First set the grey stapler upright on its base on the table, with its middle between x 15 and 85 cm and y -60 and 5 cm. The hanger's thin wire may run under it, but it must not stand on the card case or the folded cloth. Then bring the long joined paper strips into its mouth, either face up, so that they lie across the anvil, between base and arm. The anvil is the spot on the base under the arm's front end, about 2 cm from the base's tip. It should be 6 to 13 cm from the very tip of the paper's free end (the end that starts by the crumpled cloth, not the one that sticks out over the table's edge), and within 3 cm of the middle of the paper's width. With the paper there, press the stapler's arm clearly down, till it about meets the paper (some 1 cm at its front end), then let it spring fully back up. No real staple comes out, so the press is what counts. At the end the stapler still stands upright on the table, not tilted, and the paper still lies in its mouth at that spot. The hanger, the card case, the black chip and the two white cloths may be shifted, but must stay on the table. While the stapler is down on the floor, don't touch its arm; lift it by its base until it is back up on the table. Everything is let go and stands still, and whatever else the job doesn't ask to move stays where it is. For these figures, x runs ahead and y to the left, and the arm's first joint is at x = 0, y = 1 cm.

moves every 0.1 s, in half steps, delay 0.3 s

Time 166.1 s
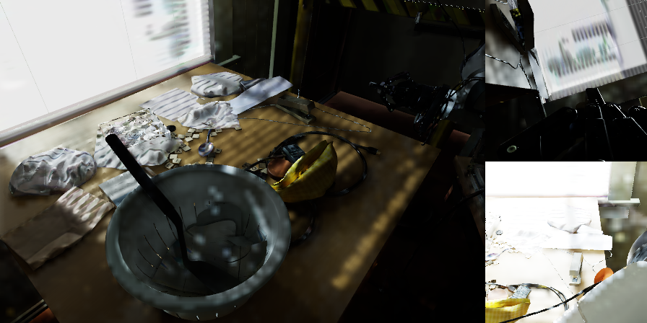C539 R597603471405488530518404520000e664498410

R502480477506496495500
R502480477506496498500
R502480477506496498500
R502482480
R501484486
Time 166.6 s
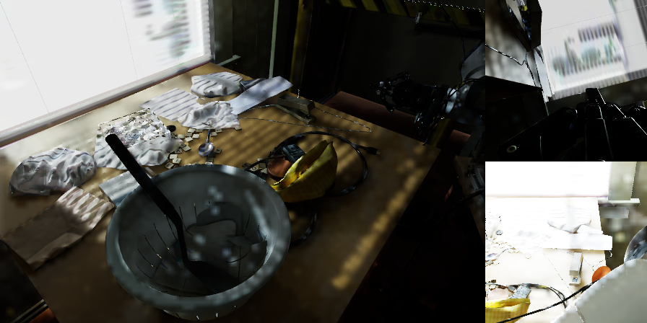C539 R597603471405491530515403518000e663497409

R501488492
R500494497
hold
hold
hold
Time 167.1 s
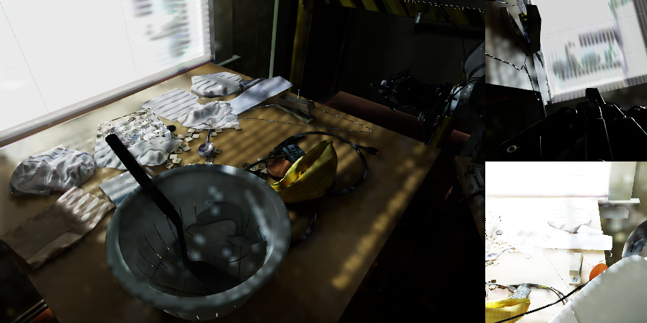C539 R597600468404492528513402516000e663494408

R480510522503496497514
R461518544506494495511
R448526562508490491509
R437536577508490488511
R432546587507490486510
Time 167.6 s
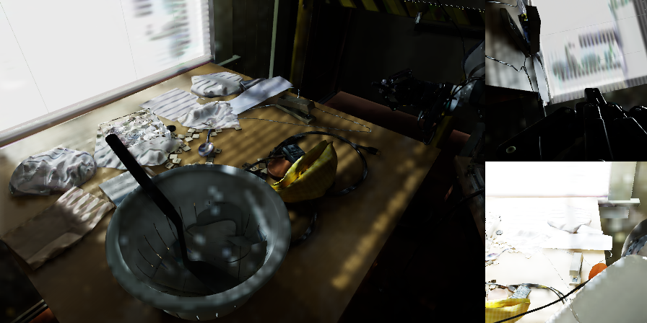C539 R596600469404492527513402516007e662494408

R436548588504492489511
R437550593504492489515
R438552594504494489511
R440550593504494489511
R438552591504494489516
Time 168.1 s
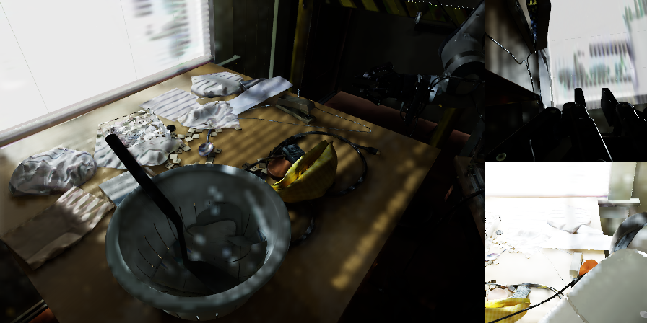C539 R584603480402498518503400508023e654499412

R437552593504492489511
R440552587502492490510
R439554586501494492506
R437556587501494492505
R445554581500496494500
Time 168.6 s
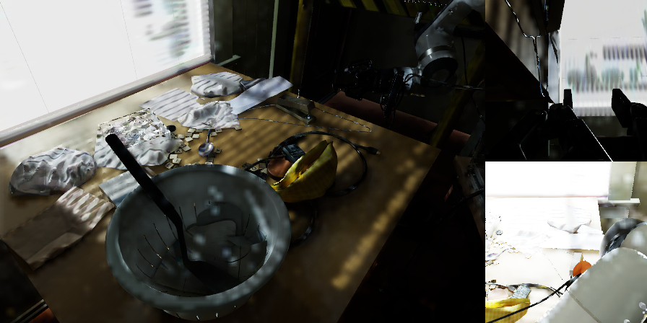C539 R573607492401504513496400503045e647507415

R444554579
R447552576497500497500
R450552571
R466544555
R472542550
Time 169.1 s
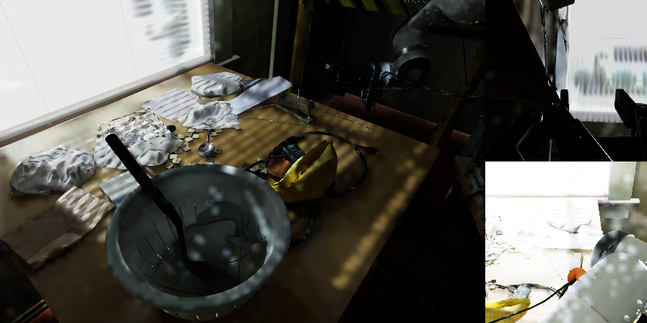C539 R562611503401507509493400500050e640519417

R478538545
R479536544
R481534540
R483532535
R486530533
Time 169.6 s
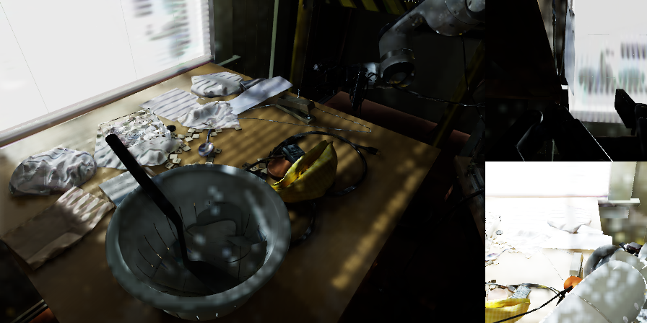C539 R555615511401508508492400499050e636530417

R489530530
R490530529
R492530528
R497528524496504498500
R498526520496504498500
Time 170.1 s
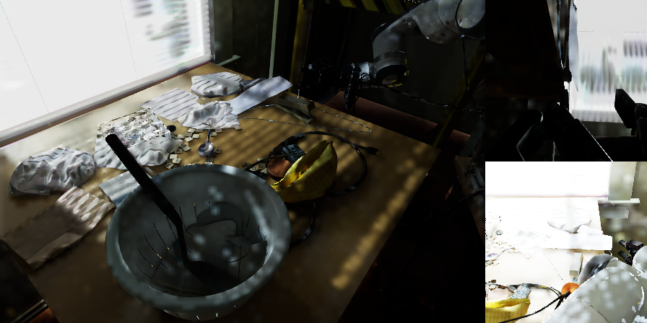C539 R551616514401508508492400499050e634538417

R503524516496504498500
R504522515496504498500
R506522513495504497500
R506522513495504497500
R503518510496504498500
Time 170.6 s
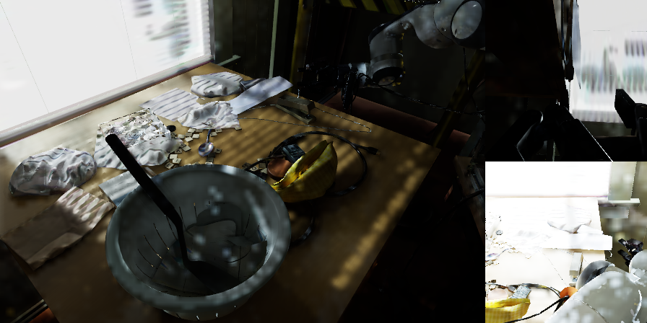C539 R550617516401508507492400499050e633542416

R502512506
R501506504
hold
R498496501
R498496501
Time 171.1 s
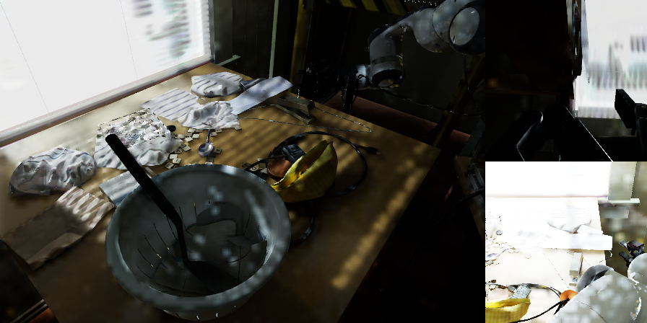C539 R550620517401509509491400501050e633545415

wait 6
R485500497
R466500494
R452502493
R443504491
R440506494500500500495
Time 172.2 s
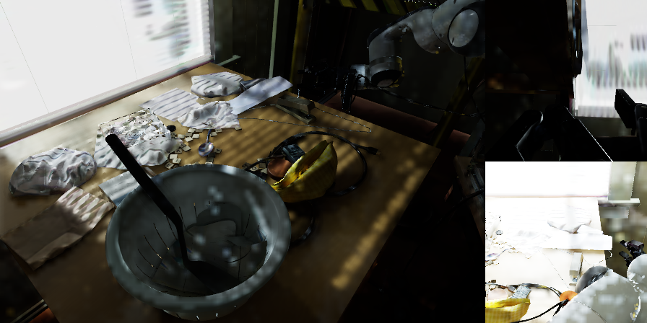C539 R549620518401509509491400501050e632545415

R441506495500500500495
R443506498501502502495
R445506500
R463502503500502503487
R480500507500502503488
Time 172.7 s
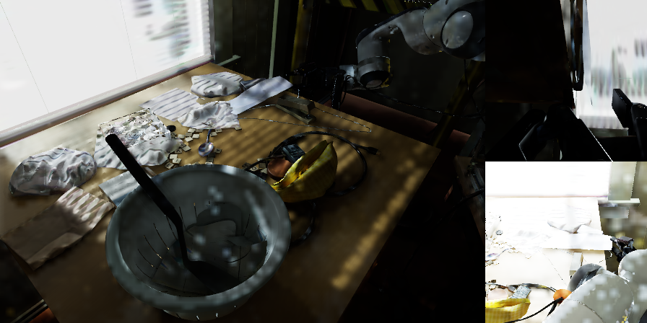C539 R538620515401510508490401501045e628547414

R495498510500504503460
R501498510500504503467
R502498509500504503469
R501498507501502504478
R501498507501502504488
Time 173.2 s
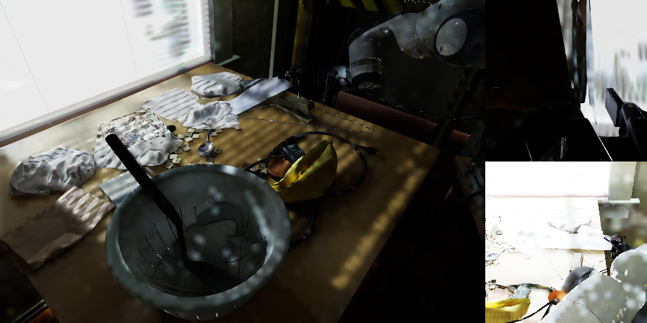C539 R533621514401511508489401501022e625549413

R501500504
hold
hold
R497496497
R496496495
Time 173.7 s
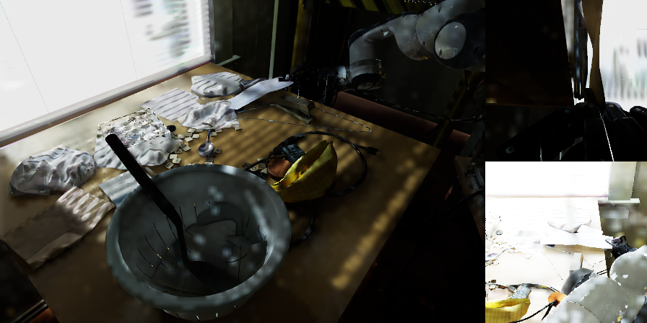C539 R533621516401509510491400501003e625551412

R498496494
R499498496
R504488499
R510478502
R516466510494500505498
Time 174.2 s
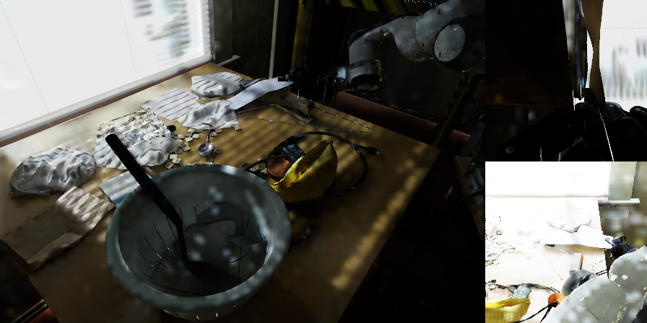C539 R533621516401509510491400501003e625552412

R523456515488500510498
R532446520481500518498
R538444523477500525498
R530458520484500521498
R520478512492500515498e511542488
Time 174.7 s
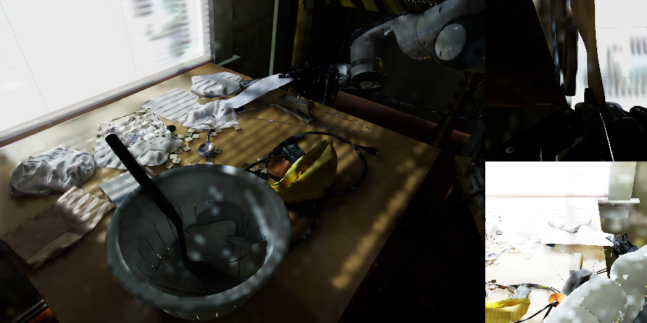C539 R534616517401505509495400505003e626552412

R510494505495502510498
R504500502497502505498
hold
R501496502
R501496502
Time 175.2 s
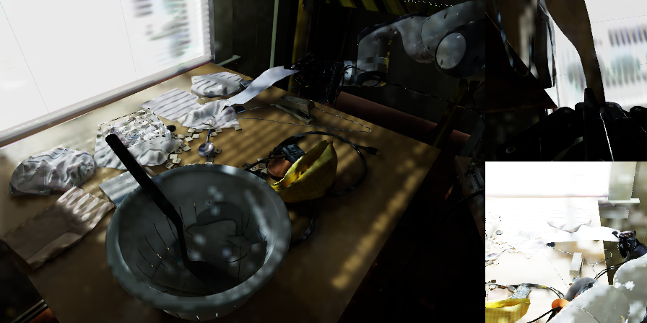C539 R538611519400497509504401513003e628556411

Re502506499
Re502506499
Re502506499
R504504499e502506499
R506506500e502506499
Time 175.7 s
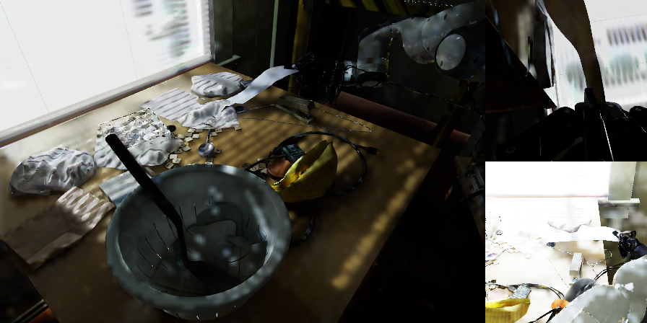C539 R537610520401496509505401513003e628556411

R506506500e502506499
R503506500e499506498
R500504500e497506497
R497504500
R497504500e497506497
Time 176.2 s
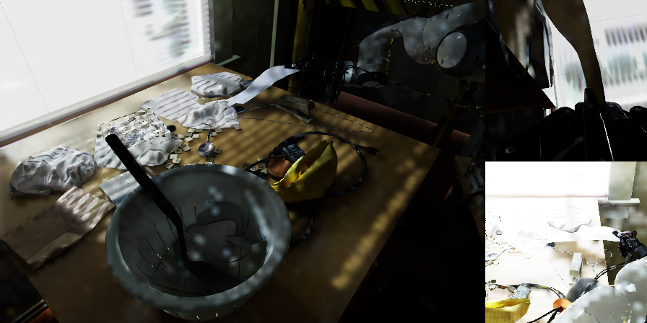C539 R538610520400496509505401513003e629556411

Re497506497
Re497506497
Re497506497
Re497506497
Re497506497
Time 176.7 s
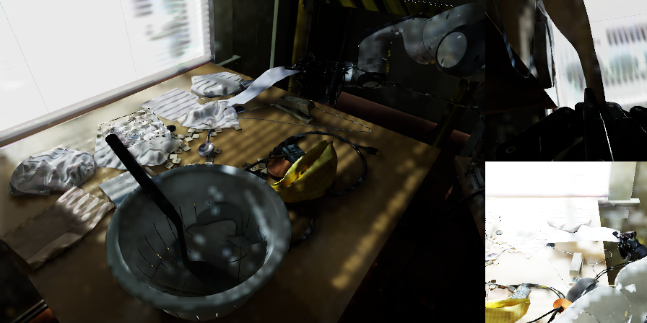C539 R538611519400496509505401513003e629556411

R512466495493500511498e514446520
R525434489482502523498e529406531
R537406482476502533498
R549388474471504540498
R565404459476510533498
R576426444481516527498
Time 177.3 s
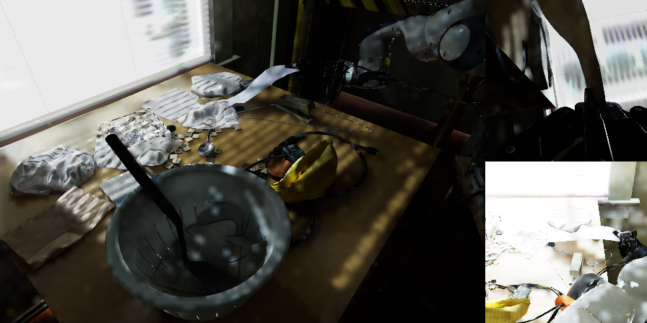C539 R539608519401493510509402517003e630551413

R566456436483516517498
R567498409481514511498
R566524389481514508498
R573520394486518509498
R584498413494516508498
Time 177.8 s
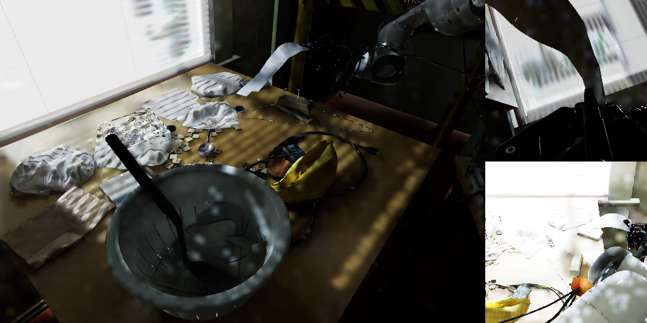C539 R550591517404479518525406523003e641529417

R592478430498512507498
R594468441500510506498
R593468445500508506498
R590474442500506503498
R589478441
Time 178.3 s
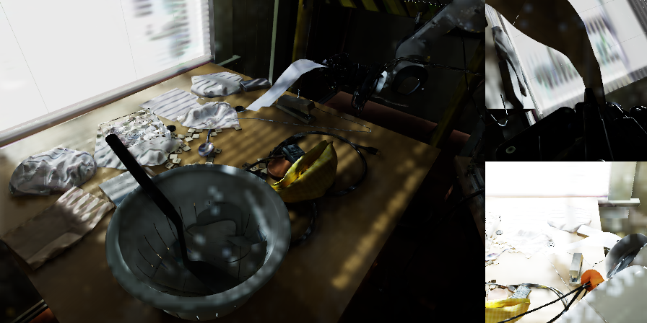C539 R562597499406478525528408527003e650516416

R589480441
R589480441
R588478444
R588478446
R585478449
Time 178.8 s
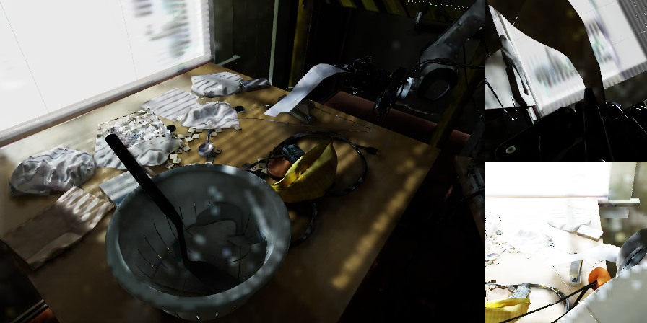C539 R576596487406479527529408527003e658507414

R579480457
R565480469
R554488478507500499498
R544494487509500495498
R539496493512500492498
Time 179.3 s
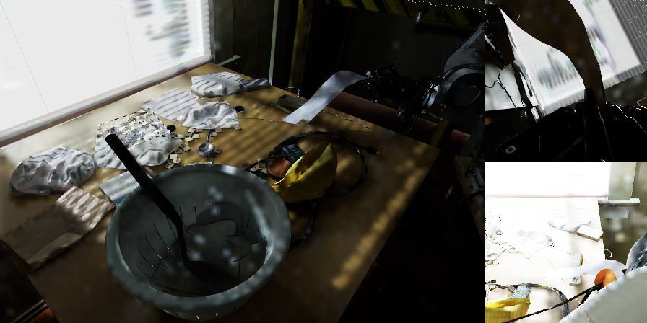C539 R589596475406479527529408528003e664502411

R534494500510500494498
R526498506511500491498
R519502513511502488498
R514508517512502487498
R511514519511500483498
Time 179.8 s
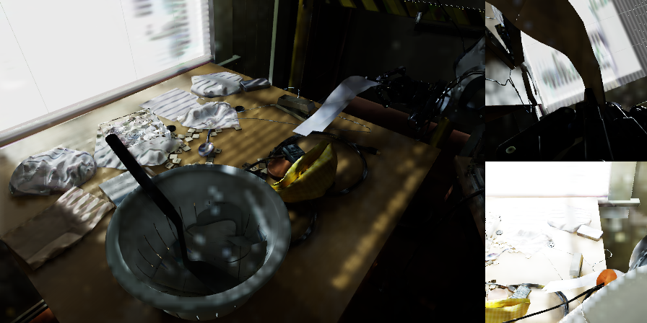C539 R593598471405482525524406524003e665499410

R510518521511500483498
R508514519510500484498
R507508520507500489498
R508502519504500492498
R510500521503500495498
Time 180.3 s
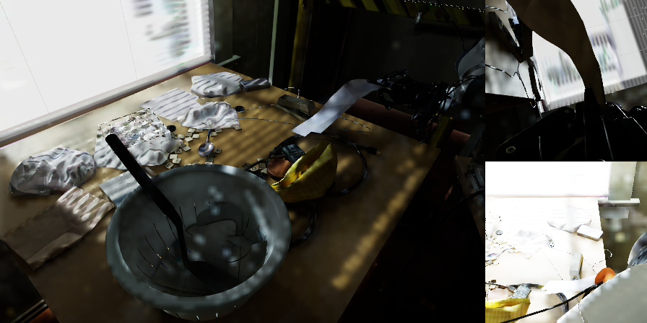C539 R594600470404488525517403518003e665498409

R510500521
R510500521
R508500519
R504500517
R502500514
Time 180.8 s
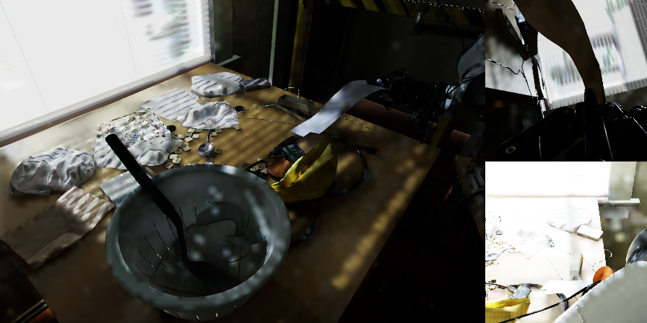C539 R594601471404490525515402517003e664497409

R499502508
R500502506
R500504503
R501504502
R501504502
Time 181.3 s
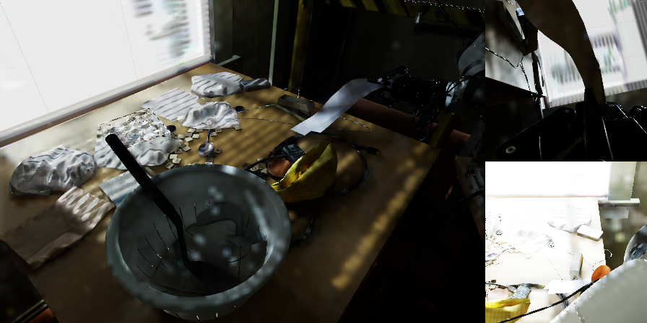C539 R595600472403491524513402515003e663497409

R501504502
R500502503
hold
hold
hold
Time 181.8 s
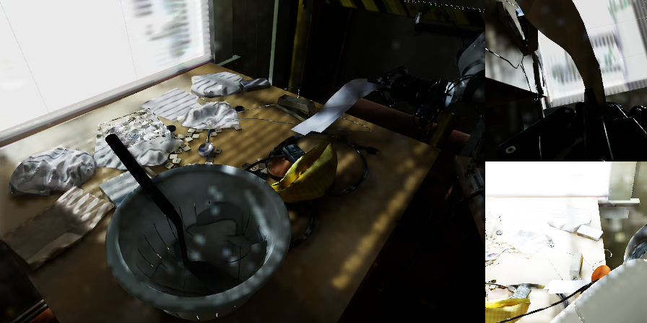C539 R595600472403491524513402516003e663497409

hold
hold
hold
hold
hold
hold
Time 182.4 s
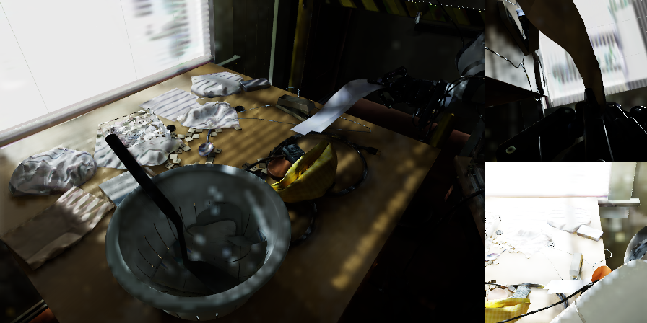C539 R595601473403491525513402516003e663497409

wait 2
R500514506502500496498
R502528512506500492498
R501542517508500488498
R501552520510500484498
R500558518510500484498
R500562516510498487498
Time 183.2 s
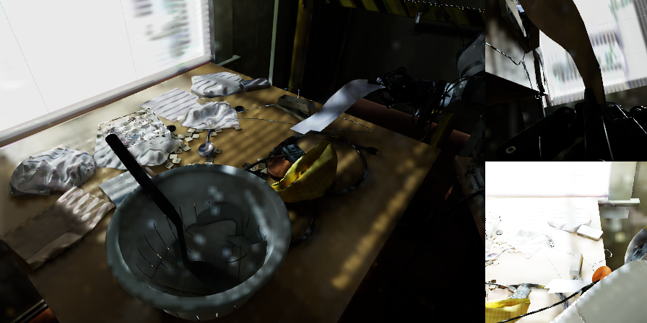C539 R595602474404492525512402515003e663499410

R502562514509498489498
R502562514508498491498
R494554518508498491498
R488546523508498491498
R482536528507498489498
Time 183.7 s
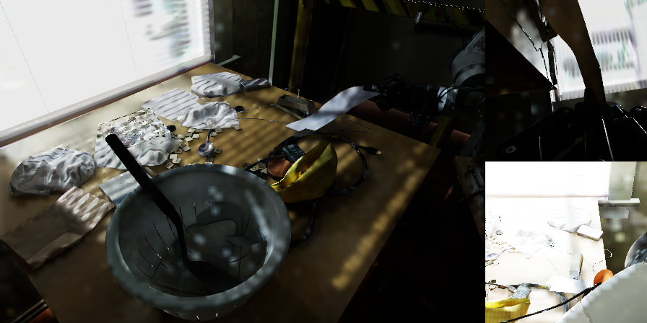C539 R595610477403497525507401512003e662503412

R482530528507498489498
R482524525507500489498
R489520517505500493498
R493518514505500493498
R495518512503500495498
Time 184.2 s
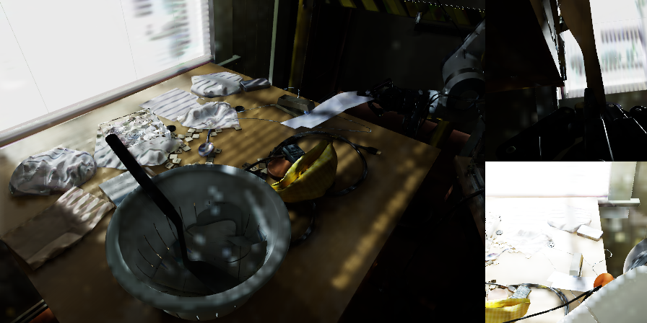C539 R593616482403499525503401510003e660509414

R494520515505500493498
R492520515505500493498
R490518513503500495498
R492516509503500495498
R495514507
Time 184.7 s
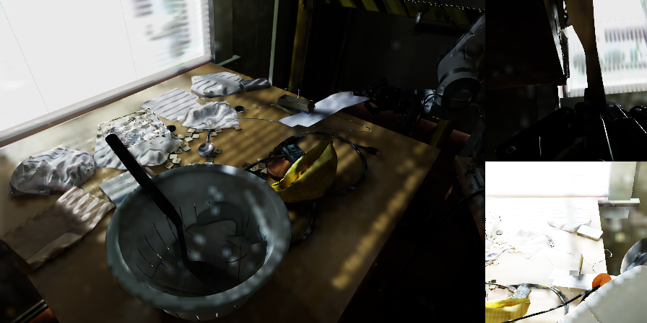C539 R591618484403500525502400508003e659510415

R498512504
R500510503
R501510502
R500510500
R500508500
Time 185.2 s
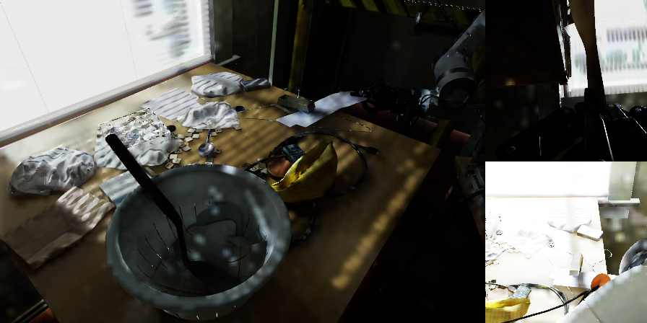C539 R590619486403501524501400507003e658512415

R499504498
hold
hold
hold
hold
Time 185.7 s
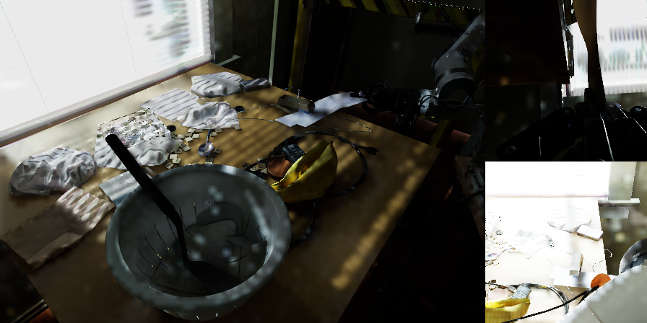C539 R590620486403502525499400507003e658512415

hold
R500518500505500490498
R500536500510500484498
R500534500508500485519
R499528498505500490519
